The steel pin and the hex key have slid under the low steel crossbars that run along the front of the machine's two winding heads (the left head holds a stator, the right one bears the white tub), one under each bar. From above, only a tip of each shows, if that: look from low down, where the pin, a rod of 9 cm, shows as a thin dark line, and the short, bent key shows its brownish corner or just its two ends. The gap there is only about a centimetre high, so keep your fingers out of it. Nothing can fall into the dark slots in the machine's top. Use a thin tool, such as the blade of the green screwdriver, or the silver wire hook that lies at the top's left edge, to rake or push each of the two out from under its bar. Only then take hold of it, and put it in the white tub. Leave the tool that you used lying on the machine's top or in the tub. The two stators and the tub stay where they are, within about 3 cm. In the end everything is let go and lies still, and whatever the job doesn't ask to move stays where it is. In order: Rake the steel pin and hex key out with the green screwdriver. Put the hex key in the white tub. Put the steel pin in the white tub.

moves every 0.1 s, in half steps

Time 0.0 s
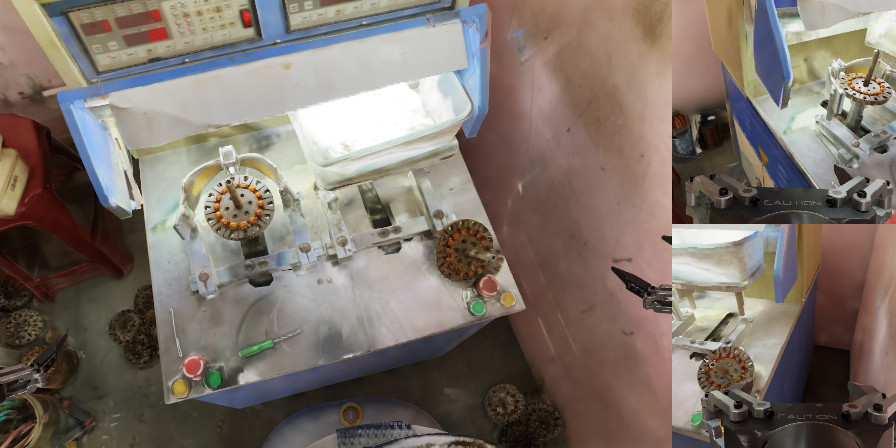C567 R611665308459557571588503548102e626631166 L395666282523559578596499473101e414626140

L520510500504502498460
L540520499508504499460
L577540497515506496460e543498475
L605550496521508492460e554502470
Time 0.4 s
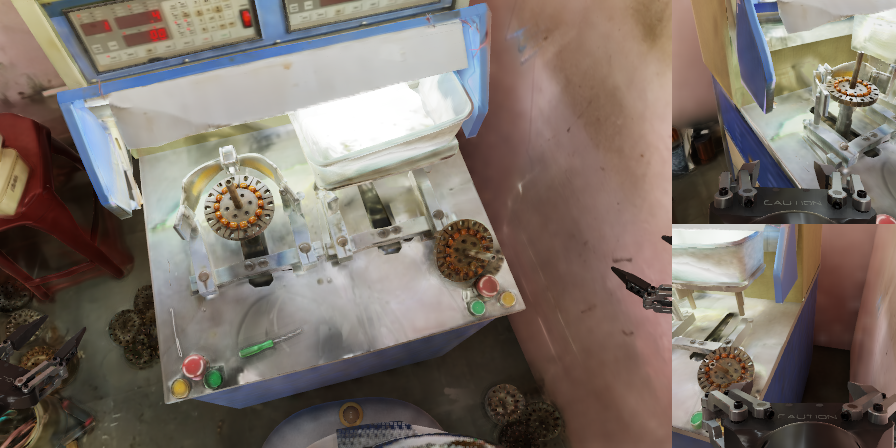C567 R611665308459557571588503548102e626631166 L406671282526551582595500470055e420628137

L622560492519510490468
L623558497521512490481
L623558499521512490493
L621558500519510490500
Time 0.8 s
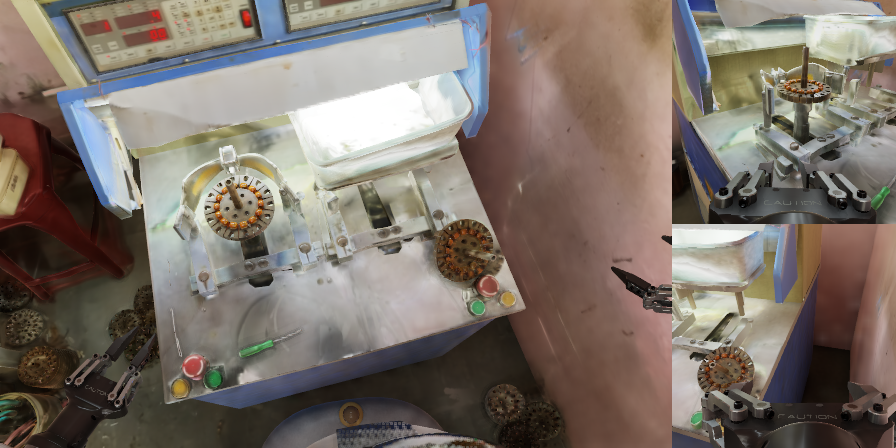C567 R611665308459557571588503548102e626631166 L430684282535536586593501462030e429632134

L621558502515510490500
L621558502515512490500
L606552503513510491500
L592550503509508491500
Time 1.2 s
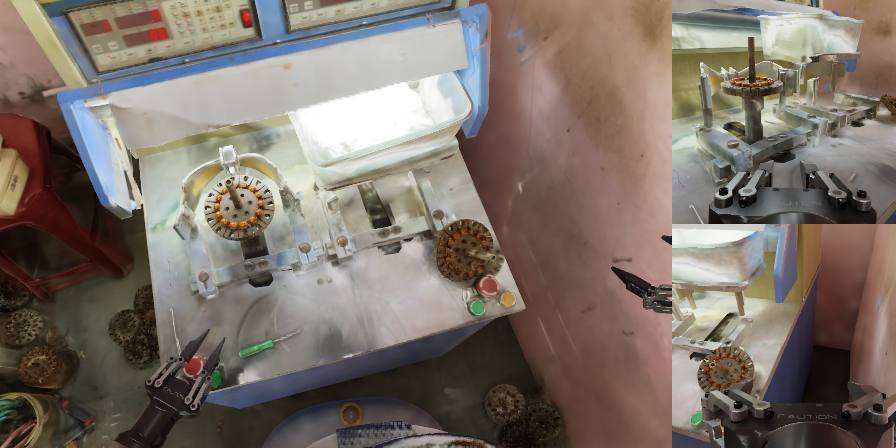C567 R611665308459557571588503548102e626631166 L454695282544525587589501455030e433641135

L564534502507506493500
L540524501504504497500
L516514500
L504504500
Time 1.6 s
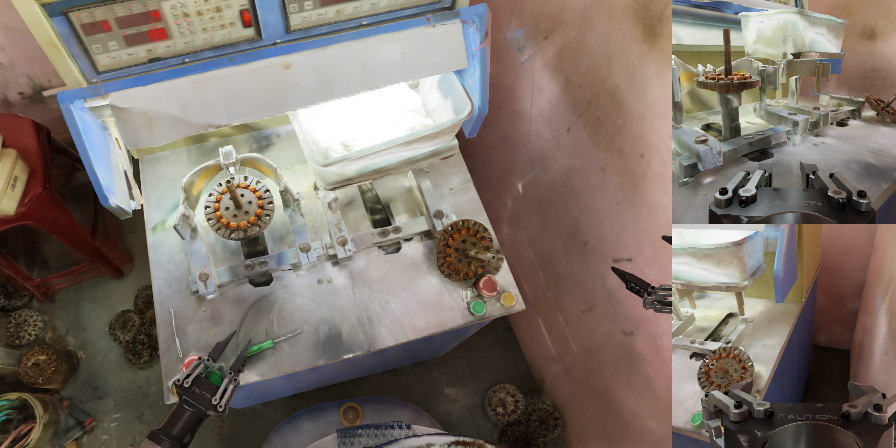C567 R611665308459557571588503548102e626631166 L461699283547521586588500452029e434645136

hold
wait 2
L500502500494506501500
L500504498487512507500
L500502496480524516500
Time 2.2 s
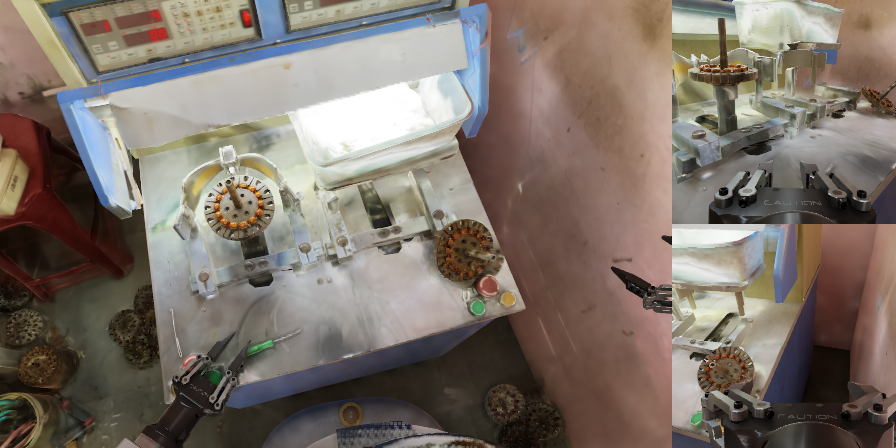C567 R611665308459557571588503548102e626631166 L461700282551529581585499447029e427644139

L501504492474534519500
L500502496473540525500
L500504496474540529500
L500502496476540529500
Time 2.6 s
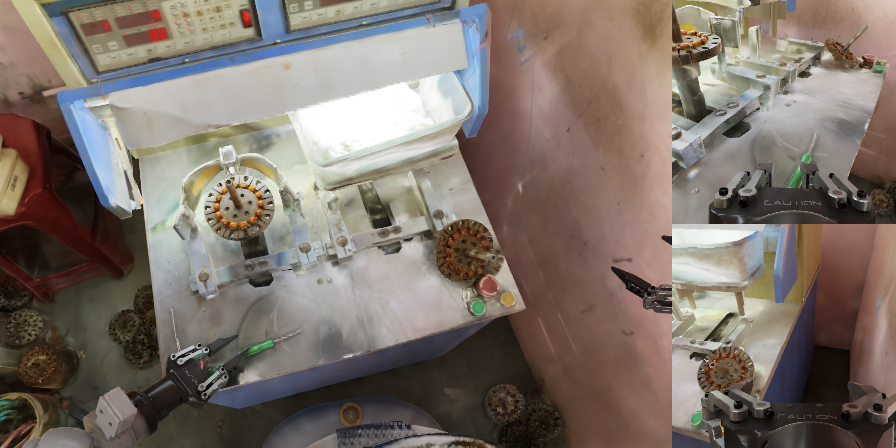C567 R611665308459557571588503548102e626631166 L461703280563555556567499426029e405639152

L501504494478540532500
L500506496480540534500
L503506494482540534500
L500504496486536533500
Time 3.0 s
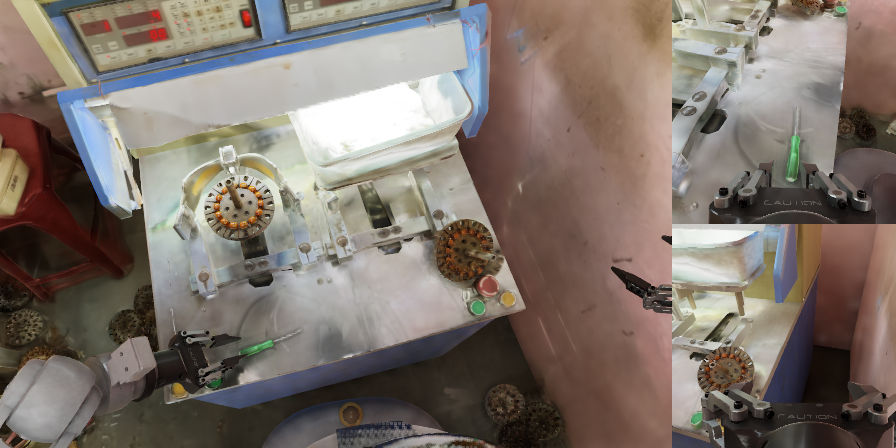C567 R611665308459557571588503548102e626631166 L461705279558576528544500410029e385630174

L500504496489530529500
L502504496492522519500
L505504495495514511500
L500504496497506506500
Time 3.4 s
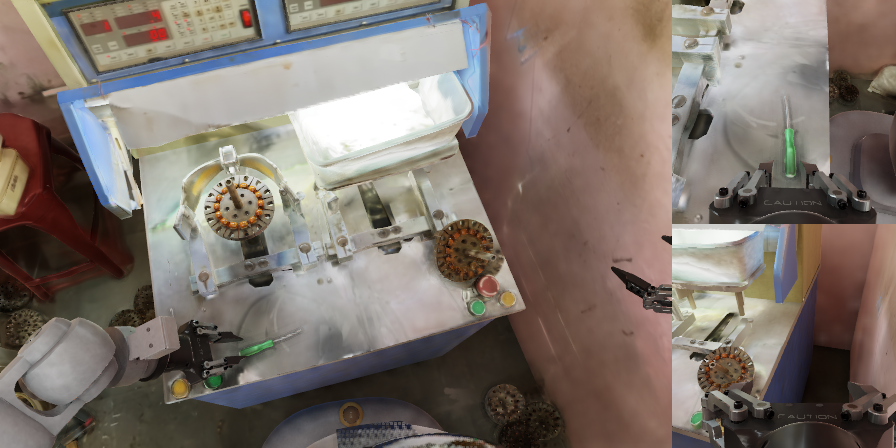C567 R611665308459557571588503548102e626631166 L461705278551585516531500405029e377622190

hold
hold
hold
L504502498
L506506499500498500500
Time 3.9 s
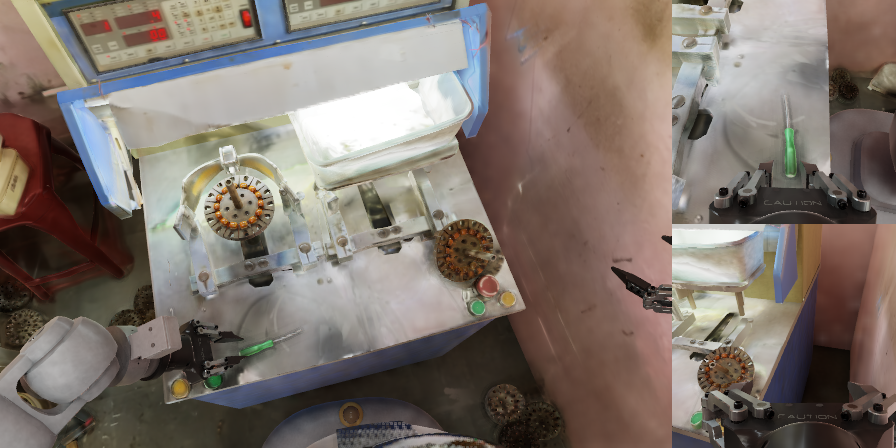C567 R611665308459557571588503548102e626631166 L461706278550585517531500405029e377622191

L506506497500496500500
L507506495
L504508497
L502510496
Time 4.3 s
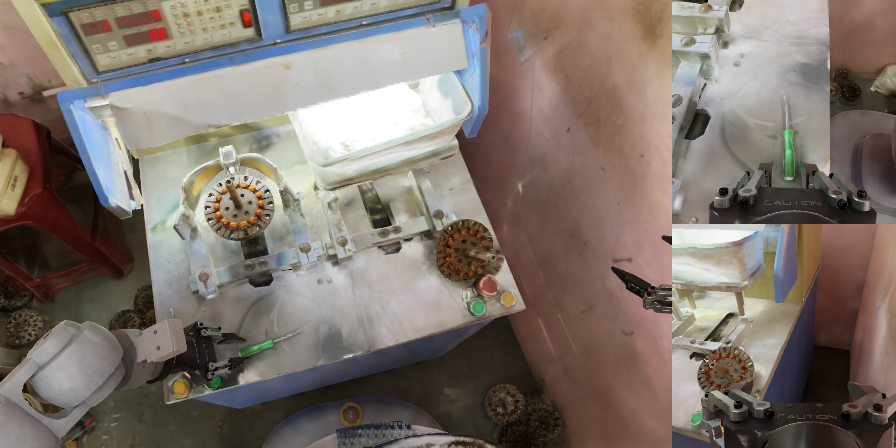C567 R611665308459557571588503548102e626631166 L462707278550585518532500405029e377621191

L500512498
L500512500
L498510500
L498510498
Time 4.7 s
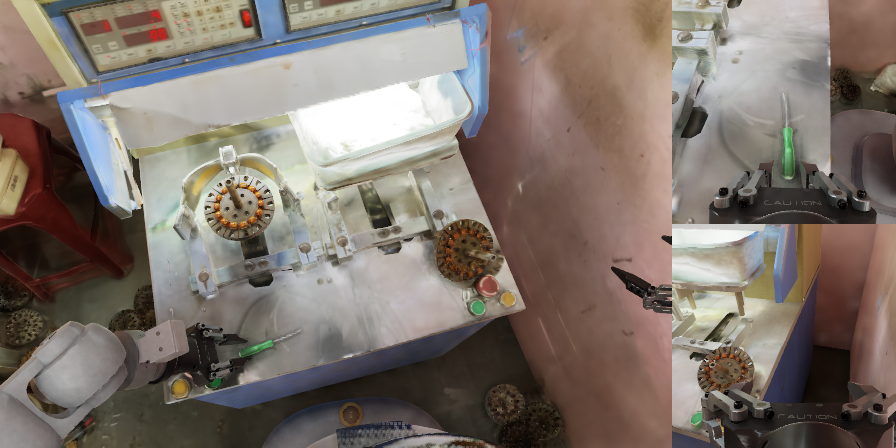C567 R611665308459557571588503548102e626631166 L462709278550585517532500405029e377620192

L498510500
L498510500
L500510500
L500510498
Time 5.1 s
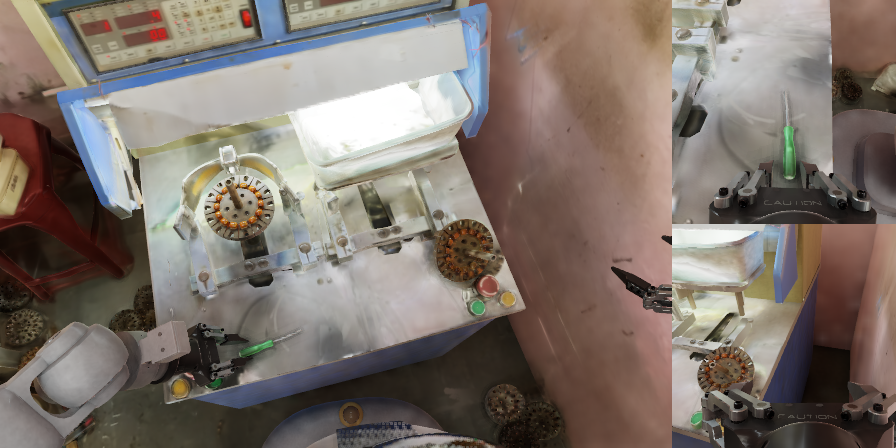C567 R611665308459557571588503548102e626631166 L463710278550585518532501405029e376620193

L500500500
L500500500500500500500
L500498500
hold
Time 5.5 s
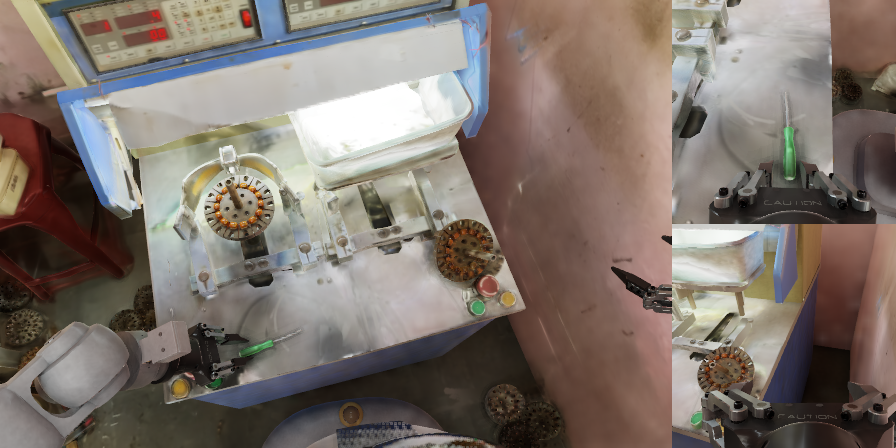C567 R611665308459557571588503548102e626631166 L463710278550585518532501405029e376620193

hold
hold
L500500502500500500471
L500500500500500500471
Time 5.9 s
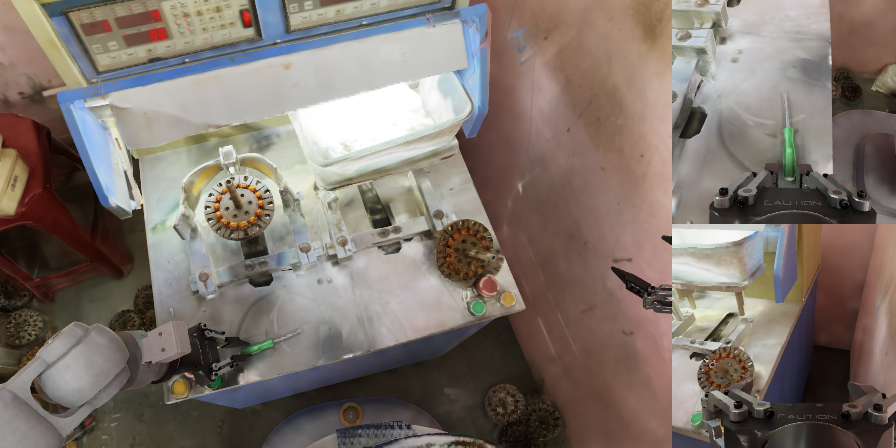C567 R611665308459557571588503548102e626631166 L463710278550584518532501405015e376620193

L500500500500500500482
L500500500500500500489
L500500500500500500489
L500500500500500500489
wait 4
L500488502
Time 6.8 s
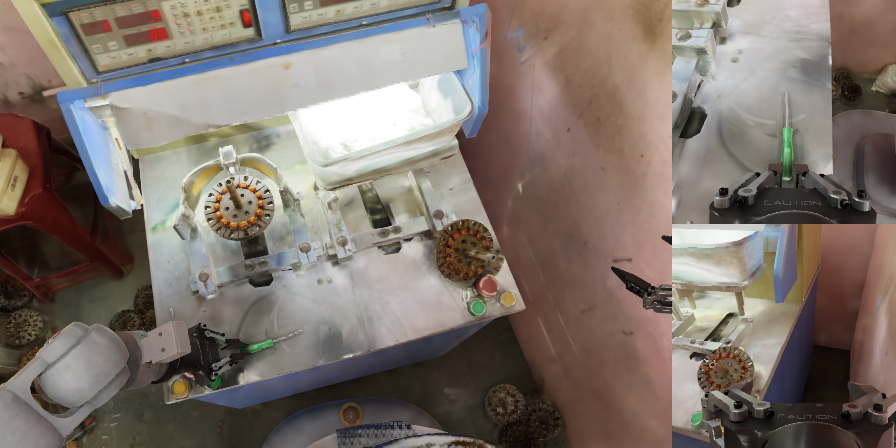C567 R611665308459557571588503548102e626631166 L463710278550585517532500405012e376619194

L502476502
L515478512500496500490
L528486517498494500490
L555490531492490503490
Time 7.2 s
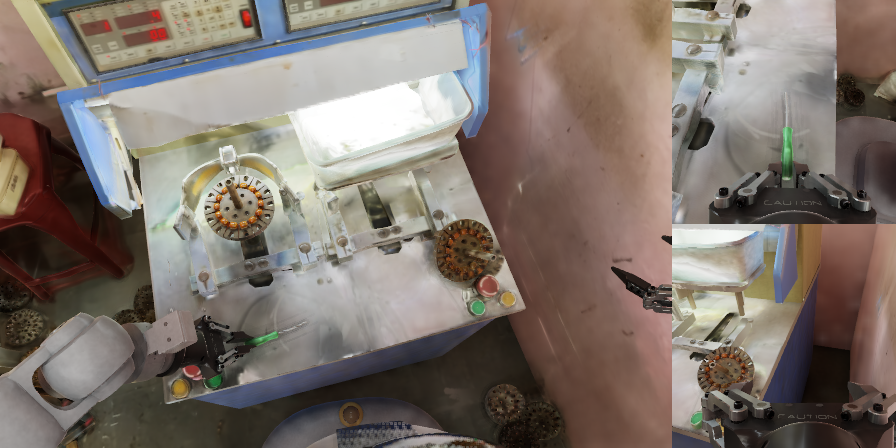C567 R611665308459557571588503548102e626631166 L467706282550585519537499407012e376615202

L575492545490486503490
L587496547491480505490
L593498547492472503490
L598502536494462501490
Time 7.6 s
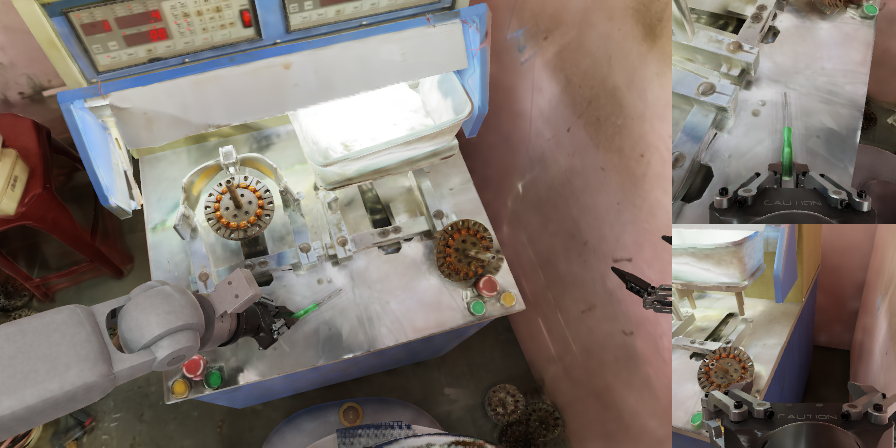C567 R611665308459557571588503548102e626631166 L485705293544587523556493417012e380600240

L599506534500452500490e573486668
L594508519500456500490e586496659
L583508514498462502490
L562506517500472500490
